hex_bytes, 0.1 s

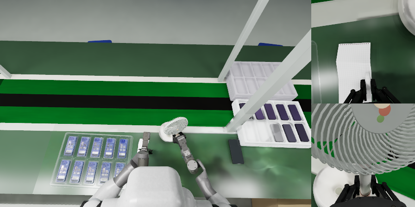R 151 1116 415, -30 23 93, 91 -23 35, 19. L -47 1173 312, 4 88 47, 100 0 -9, 9. Camera 1214, 1 87 49, 100 -1 0

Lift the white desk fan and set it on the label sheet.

7F084C7FE7F88007FDFFF7F988881D81B8167FFFFF
